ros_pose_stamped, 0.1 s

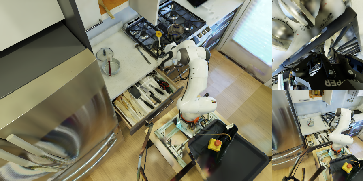R 681 -328 58, 66 -24 -71, 59 75 29, 26. Camera -130 579 1431, 38 -27 -89, -60 -80 -1
pose: {position: {x: 0.6812, y: -0.3279, z: 0.0583}, orientation: {x: 0.351, y: 0.857, z: 0.013, w: 0.377}}
gripper: {position: 0.0256}

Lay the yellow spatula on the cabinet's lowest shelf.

pose: {position: {x: 0.6862, y: -0.3259, z: 0.0485}, orientation: {x: 0.345, y: 0.858, z: 0.008, w: 0.379}}
gripper: {position: 0.0263}
